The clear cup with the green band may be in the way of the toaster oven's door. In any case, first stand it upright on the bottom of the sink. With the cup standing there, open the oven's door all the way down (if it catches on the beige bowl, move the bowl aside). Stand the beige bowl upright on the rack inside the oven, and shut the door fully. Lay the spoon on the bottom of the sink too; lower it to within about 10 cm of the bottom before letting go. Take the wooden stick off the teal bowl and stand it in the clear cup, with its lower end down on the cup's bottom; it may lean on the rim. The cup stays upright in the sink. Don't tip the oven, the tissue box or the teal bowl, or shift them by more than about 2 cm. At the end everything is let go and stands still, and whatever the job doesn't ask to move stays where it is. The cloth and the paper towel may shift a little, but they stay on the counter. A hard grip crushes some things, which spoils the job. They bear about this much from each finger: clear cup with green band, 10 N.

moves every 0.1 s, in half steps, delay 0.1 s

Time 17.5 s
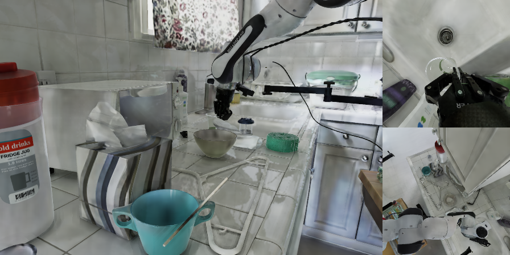C513 R532565524492597524534525409007e589449416

R511594557506500502500
R512602555506500502500
R509584549506500502500
R509582546506500502500
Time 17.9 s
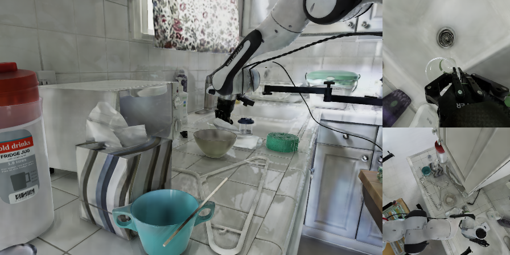C513 R534574527492597523534525409007e589456420

R507576542508498503500
R503570540506498505500
R505564538505498504500
R504558535505500504500
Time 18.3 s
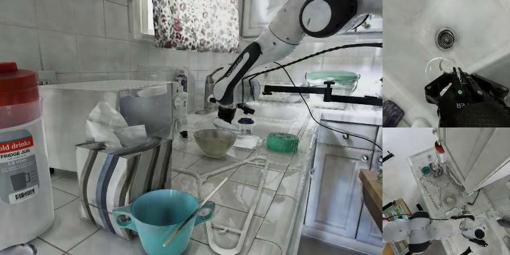C513 R535582529492597524534525409007e589463423

R504550532506500502500
R502546528506500502500
R501542526506500502500
R501542526506500502500
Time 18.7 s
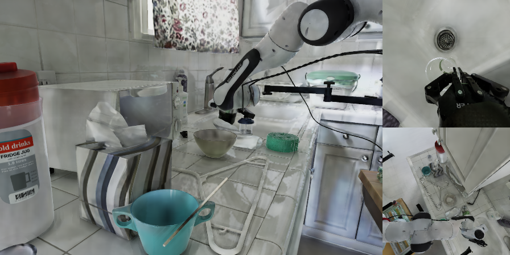C513 R536588531492597524534525409007e590468425

R501542526505500504500
R504542525505500504500
R502536524505500504500
R502530524506500502500
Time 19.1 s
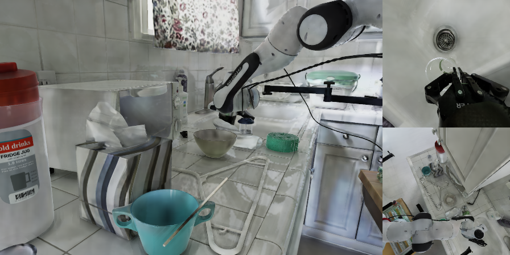C513 R536590531492597523534525409007e590470426

R501524523506500502500
R500522520506500502500
R503520520506500502500
R503520520506500502500
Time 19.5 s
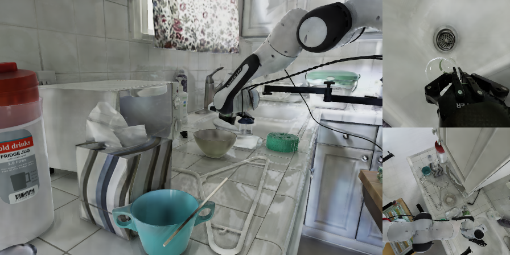C513 R536591532492597524534525409007e590472426

R503520517
R502516511
R500508507
hold
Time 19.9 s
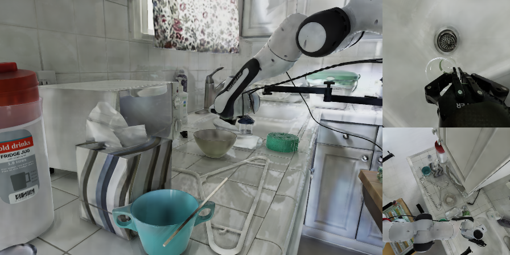C513 R536594534491596526533528410007e590474427

R497496500
R498494499
R502496497
R504498495
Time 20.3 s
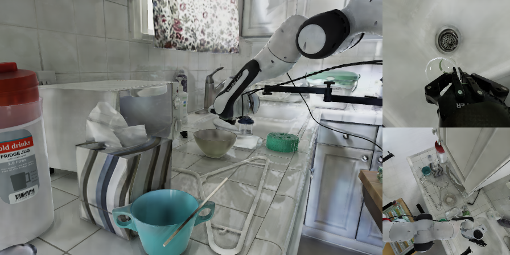C513 R536594535490596527533528410007e590475427

R505498496
R505498496
R505498496
R504498495
R504498495
R504498495
R504498495
R504498495
R504498495
R502498497
R502496497
R501496498
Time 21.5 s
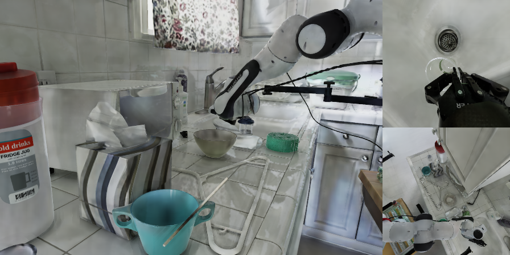C513 R536594534491596526534528410007e590475427

hold
hold
hold
hold
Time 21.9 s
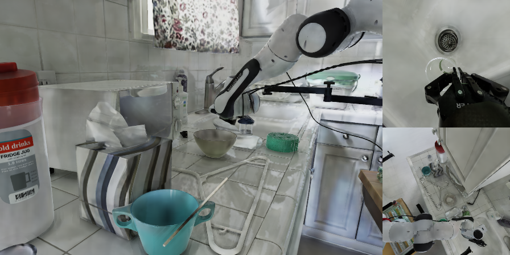C513 R536593534491596526534528410007e590474427

hold
R500500500500500500528
R500500500500500500528
R500500500500500500525
R500500500500500500516
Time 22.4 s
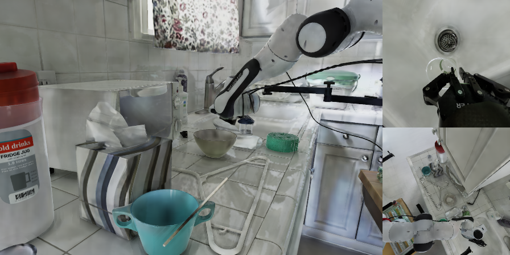C513 R536593534491596526534528410028e590474427

R502472494500500500508
R504444488
R502414480
R503392472500498503500
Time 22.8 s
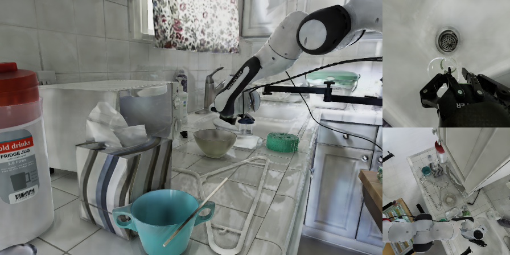C513 R536590534491596526534528410036e591471426

R492374460502494504500
R485364452503490507500
R479362433504484508500
R476364421506480509500
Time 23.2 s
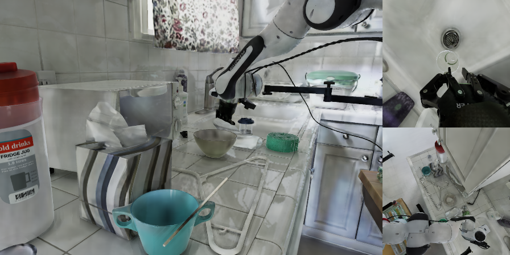C513 R533570530486595527536530412036e593454421

R482378396507474507500
R487392377508472506500
R497418377508472503500
R506438383506476502500
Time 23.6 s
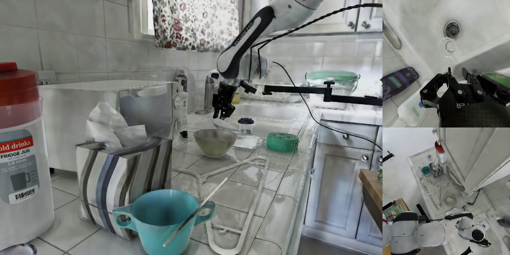C513 R528554518480594527545533417036e596439414

R510450394506478502500
R514466429506484502500
R514468433506486502500
R511466434506484502500
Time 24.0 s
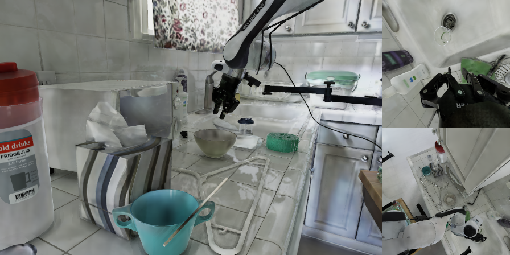C513 R527547501476594524555534424036e602426405

R506460427506482502500
R504466444506486502500
R503462441508486503500
R505460439508486503500
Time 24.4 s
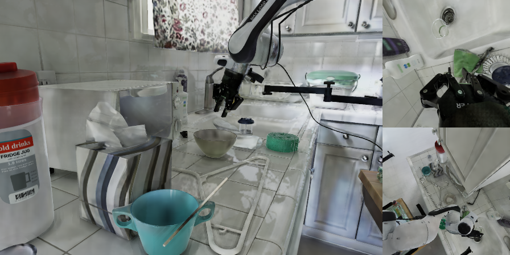C513 R527542490474594522562534429036e606420400

R502458430508484503500
R501464447506488502500
R501462444506488502500
R503462441508486503500
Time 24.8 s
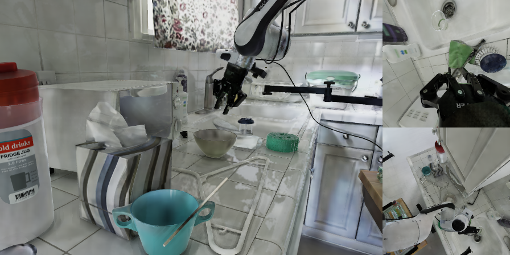C513 R526537479472594521568535435036e610415394

R500460431506484505500
R501468447505488504500
R502470442505488504500
R503474438505486504500
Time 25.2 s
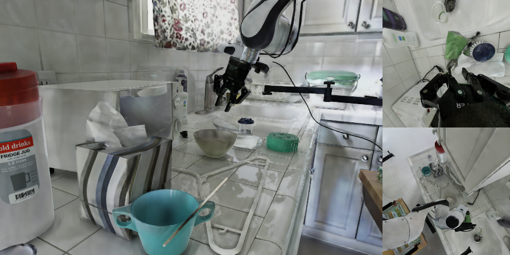C513 R526533468470593519573536442036e615411387

R503476428505484504500
R501480444504488505500
R503484441504490505500
R504490436504490505500
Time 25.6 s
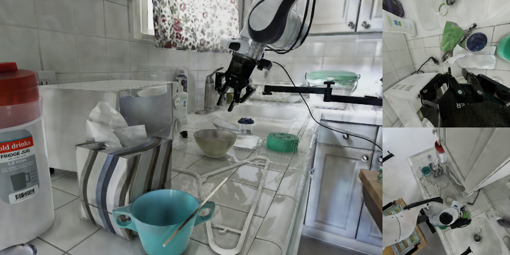C513 R526531457470594518579535449036e618408382

R504494426504488505500
R499494443503492507500
R501500441503492507500
R502504440501490506500
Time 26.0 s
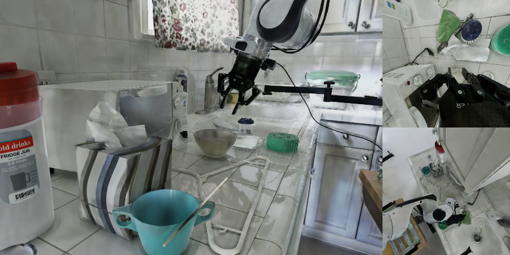C513 R528532445469594516583535456036e622406377

R504510434501490506500
R500508448501492506500
R500506456503494507500
R499502464503496507500
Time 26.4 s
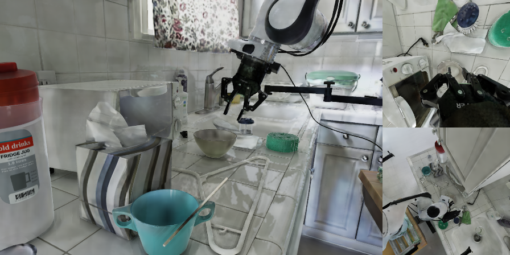C513 R529535434469594513586534463036e624405373

R497502470503498507500
R495500476501498506500
R493498483501500506500
R491496489500502507500
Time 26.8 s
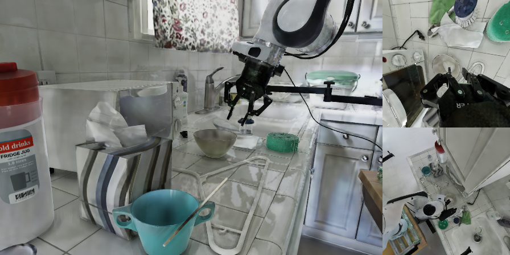C513 R531537427470595512589533467036e625405371

R490494493501502508500
R489494495501502508500
R488494496501502508500
R486494495500502507500
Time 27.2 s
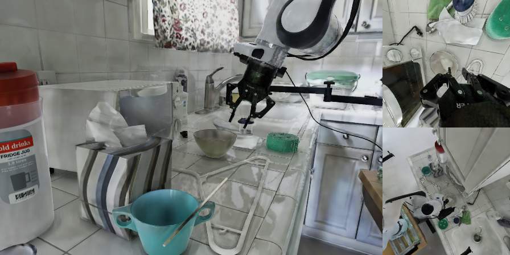C513 R532538424469594512589533469036e626405370

R486494499500504507500
R484492505500506507500
R486490509501506508500
R483490513501506508500
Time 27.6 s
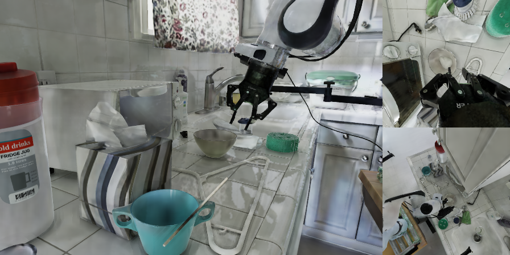C513 R532538422469595511590533470036e626405370

R483490513501506508500
R483490513500506507500
R486492512501506506500
R490494510
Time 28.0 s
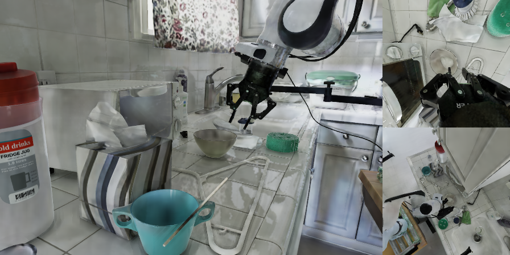C513 R531537423467594512588535469036e626405370

R491496509
R494498505
R495500504
R494502501
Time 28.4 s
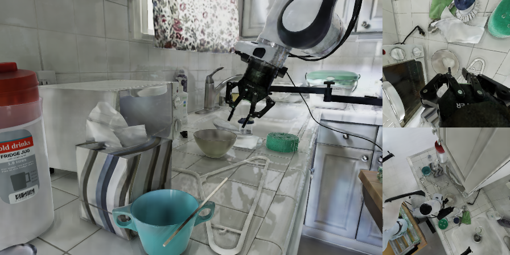C513 R530536424466593513588536469036e626405370

R497504500
R498504499
R498506499
R498506499
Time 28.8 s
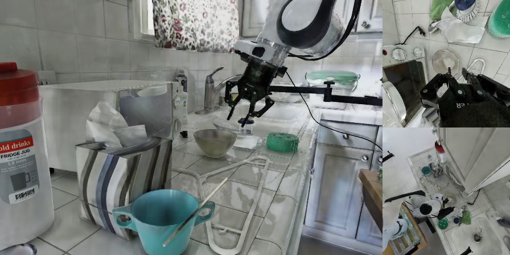C513 R530536424466593513587536468036e626405370

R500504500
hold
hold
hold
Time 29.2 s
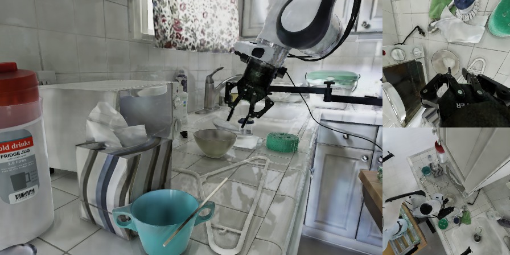C513 R530537424466593513587536467036e625405370

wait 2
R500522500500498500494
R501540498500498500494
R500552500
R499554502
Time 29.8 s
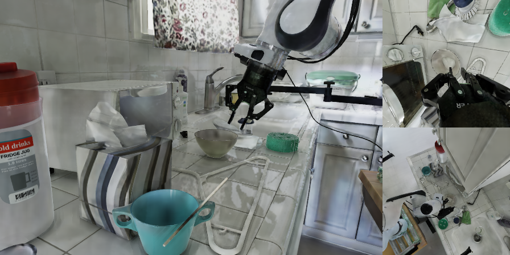C513 R530540423467594512588535467029e623405371

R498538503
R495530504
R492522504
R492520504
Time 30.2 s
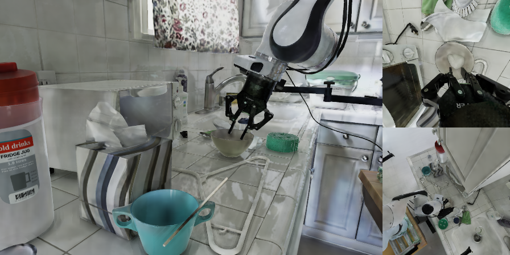C513 R530546424468594512588535467029e618407374

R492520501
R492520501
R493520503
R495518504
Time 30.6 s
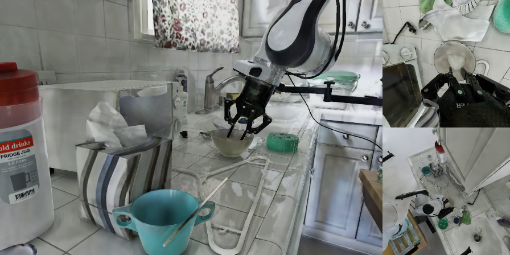C513 R530549423467594512588535467029e616408376

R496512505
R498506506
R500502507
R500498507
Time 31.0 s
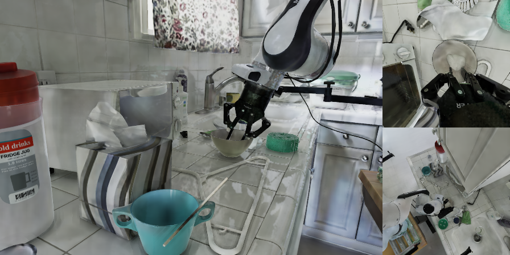C513 R529551423467594512588535467029e614409377

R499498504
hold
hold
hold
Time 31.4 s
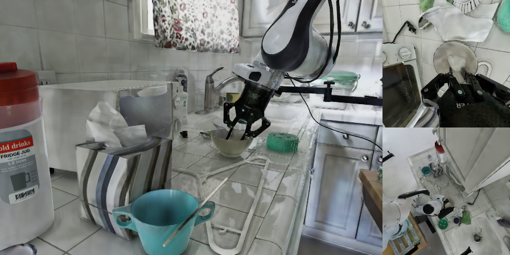C513 R529550424466593512588536468029e614409377

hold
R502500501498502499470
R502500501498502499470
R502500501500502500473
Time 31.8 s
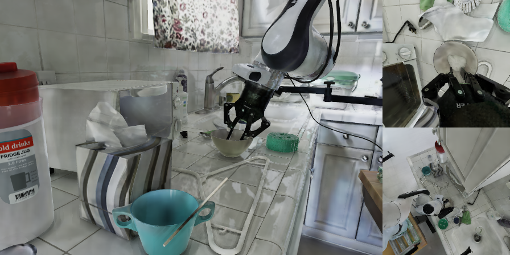C513 R529550424466593513588536468017e614409377

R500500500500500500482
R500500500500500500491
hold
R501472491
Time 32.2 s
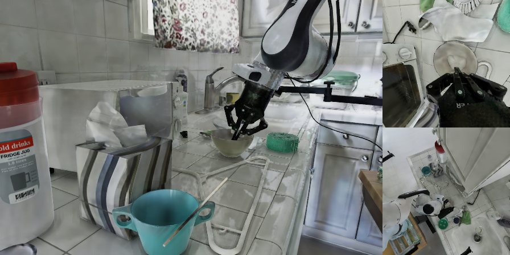C513 R529550424466593513588536468000e614409377

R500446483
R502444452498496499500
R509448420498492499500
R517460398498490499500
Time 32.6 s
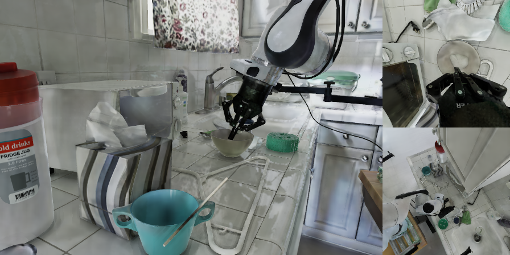C513 R527547422466593513588536469000e616408375

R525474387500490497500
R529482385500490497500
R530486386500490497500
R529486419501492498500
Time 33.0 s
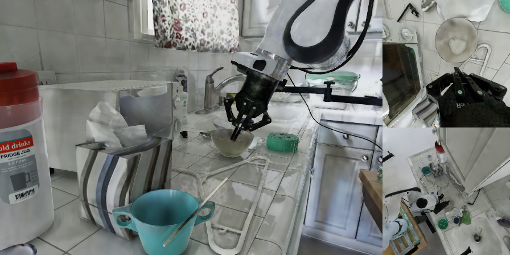C513 R527544408466593510589536473000e621406370

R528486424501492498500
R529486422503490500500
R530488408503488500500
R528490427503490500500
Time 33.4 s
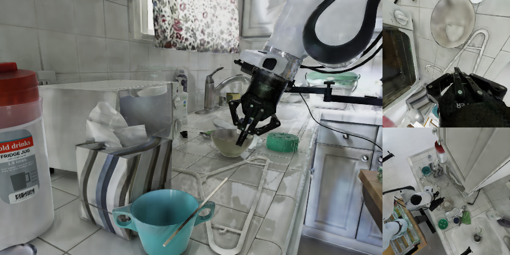C513 R528543394466594508591535477000e625405365

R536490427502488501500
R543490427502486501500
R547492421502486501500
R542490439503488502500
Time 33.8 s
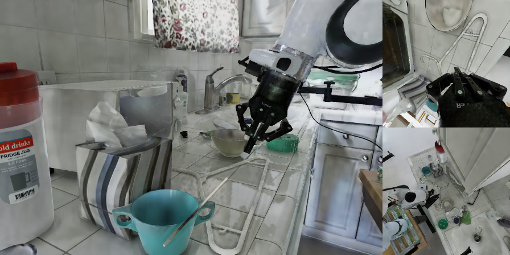C513 R531544384466594505592534482000e628404362

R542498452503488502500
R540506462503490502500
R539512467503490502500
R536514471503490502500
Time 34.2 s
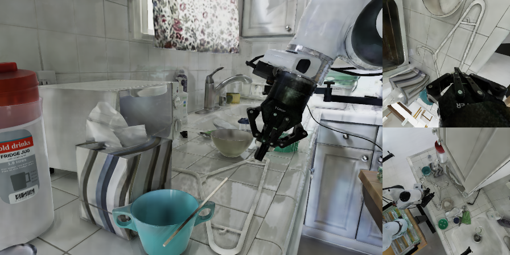C513 R535545375465594504593535488000e631404360

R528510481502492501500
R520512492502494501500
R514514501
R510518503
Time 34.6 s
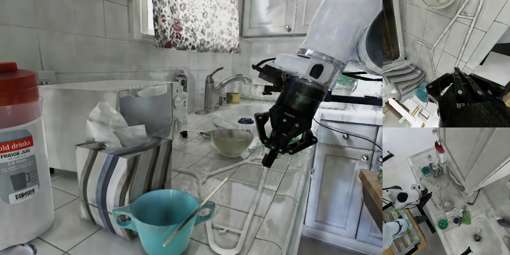C513 R537546372465594503593535491000e631404361

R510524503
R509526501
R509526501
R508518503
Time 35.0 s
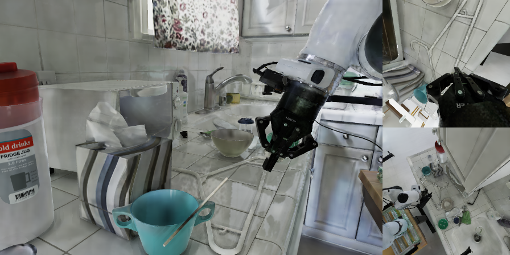C513 R538549372465594503593535491000e628404363

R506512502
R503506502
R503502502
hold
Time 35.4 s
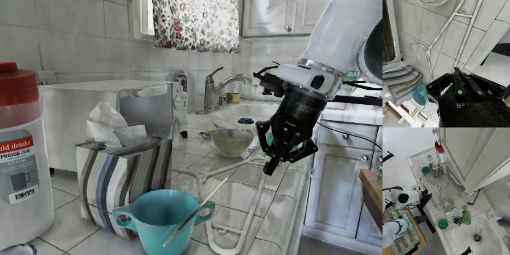C513 R538550372465594503593535491000e626404363

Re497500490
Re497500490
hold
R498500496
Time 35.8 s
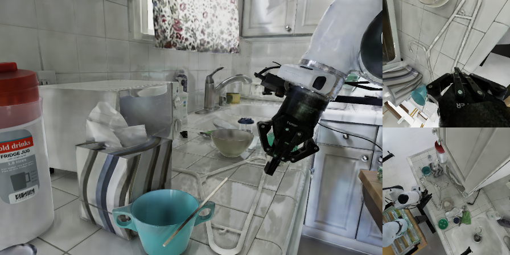C513 R539551373465594503593535492000e626404363

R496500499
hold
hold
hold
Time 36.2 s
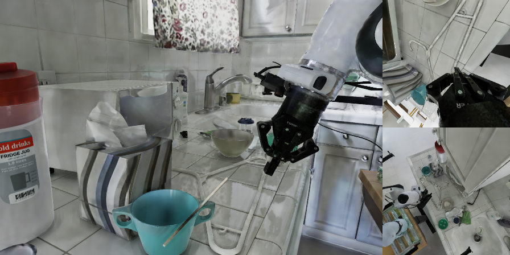C513 R539550372465593503593536492000e626405363

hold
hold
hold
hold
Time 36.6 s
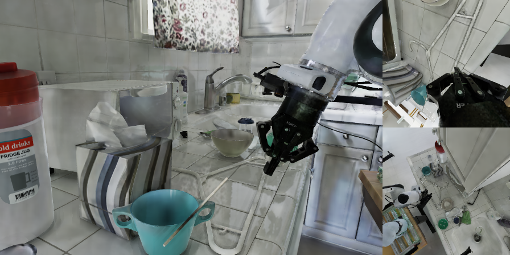C513 R538551372465593503593536492000e625405363

R470474511493500503536
R439448520489498505536
R437438546488504503533
R448434569488508503524
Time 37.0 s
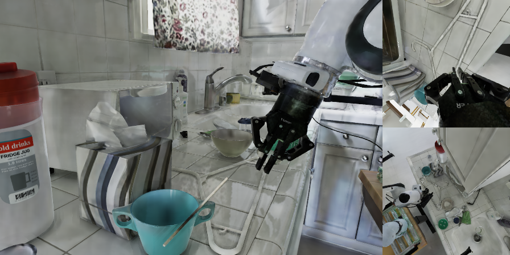C513 R534548374463593502593537491015e626405363

R471444571490514503516
R499456573493518500508
R515468575497522498500
R525476575498522496500
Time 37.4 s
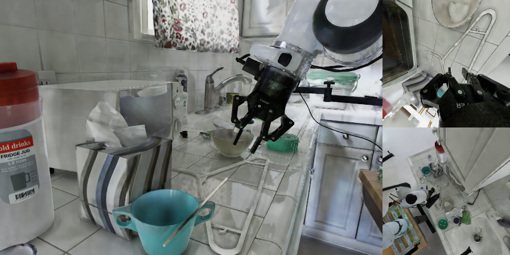C513 R528541386462592501591538484036e629404366

R533480578498524496500
R540484578501526496500
R540486574501526496500
R544486576502526494500
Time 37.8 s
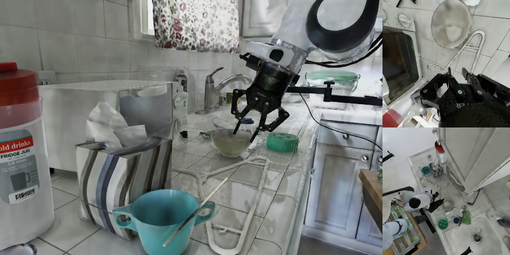C513 R531539401463593508588538472036e631404367

R545488574502526494500
R546488570502524494500
R536490549501518496500
R533490539501516496500
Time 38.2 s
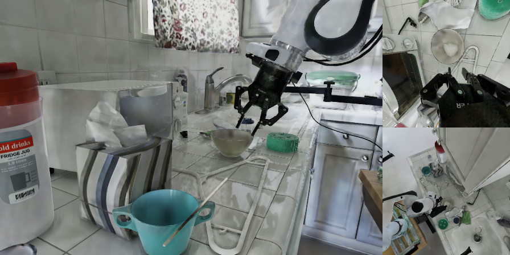C513 R535539412465593512585537463036e631404367

R528490533501514496500
R526490529501514496500
R524490528501512496500
R522490524501510496500
